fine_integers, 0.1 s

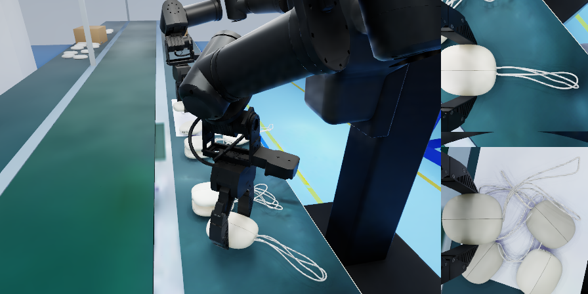R 366 -401 56, -1 0 -100, -21 98 0, 88. L 322 289 41, -2 0 -100, 64 77 -1, 89. Camera 438 744 492, -17 -87 -47, -98 19 1
36590,-40119,5632,3245,-31147,1,8844,32230,28937,4148,-10691,-29375,111,8854

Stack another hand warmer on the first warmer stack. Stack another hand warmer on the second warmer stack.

37011,-37180,7935,2839,-31265,34,7394,33456,27078,6358,-9432,-29974,-60,7403
